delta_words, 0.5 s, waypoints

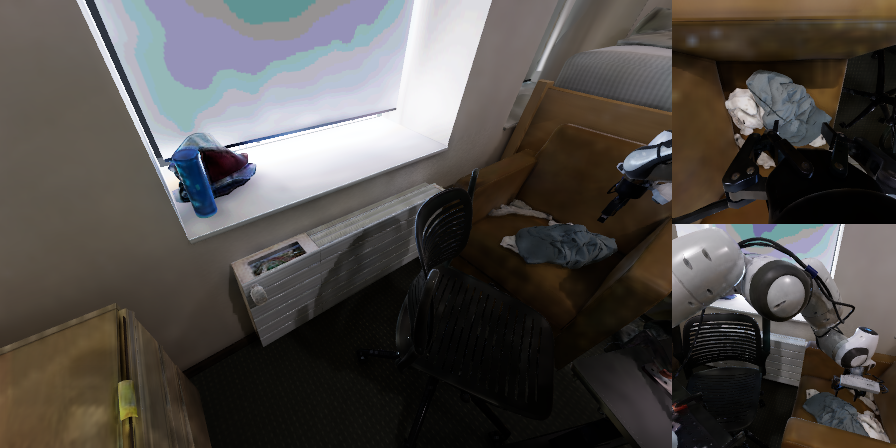R 1077 654 819, 1 100 1, -85 1 -52, 76. Camera 570, 1 66 76, 100 -2 0

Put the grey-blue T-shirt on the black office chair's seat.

R right 7 down 33 away 19 tipaway 1 ccw 1 tipright 1 close 1
